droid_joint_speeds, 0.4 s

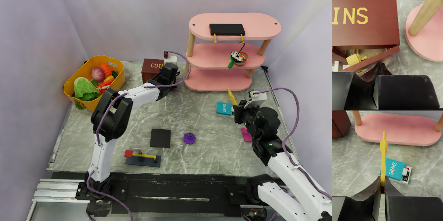R joints 12 47 26 9 3 1, 313 -245 197, 96 16 -21, 16 -99 0, 6. L joints -34 123 91 2 -22 -14, 527 35 117, 88 -12 -46, -12 -99 4, 0. Camera -144 44 846, 55 1 -83, 2 -100 1

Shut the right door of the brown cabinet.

[0.00, 0.00, 0.00, 0.00, 0.00, 0.00, 1.00, 0.04, 0.05, 0.10, -0.04, 0.05, 0.02, 1.00]
